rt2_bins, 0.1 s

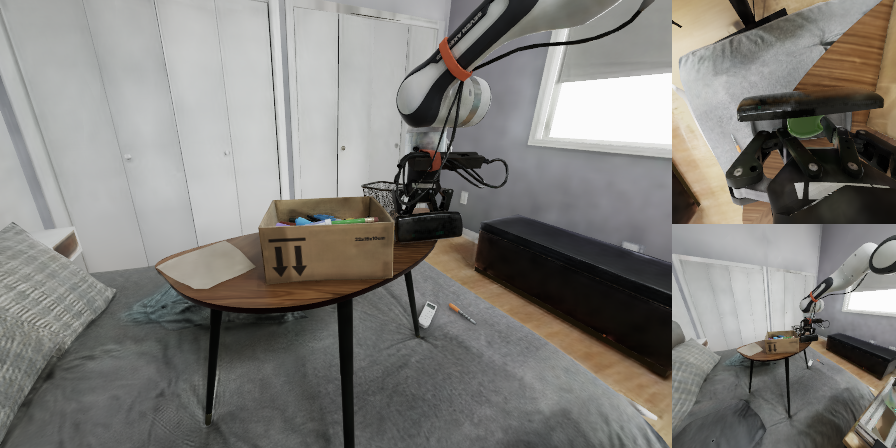R 597 39 25, -7 7 -99, 42 91 4, 56. Camera 121 552 261, 82 -48 -31, -52 -86 -3

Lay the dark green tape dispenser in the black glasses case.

0 128 127 127 127 128 129 211
